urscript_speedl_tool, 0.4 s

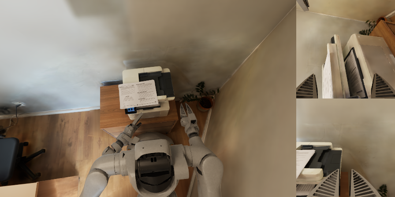R 233 1042 368, -9 37 92, 100 -1 10, 22. L -76 1146 298, 53 35 77, -13 93 -34, 118. Camera 1465, -2 93 38, 100 2 0

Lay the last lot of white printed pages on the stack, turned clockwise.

speedl(in_tool([0.000, 0.000, 0.000, 0.00, 0.00, 0.00]), a=5) # right
rq_move(204) # right
speedl(in_tool([0.019, 0.156, 0.116, -0.33, -0.53, -0.20]), a=5) # left
rq_move(1) # left
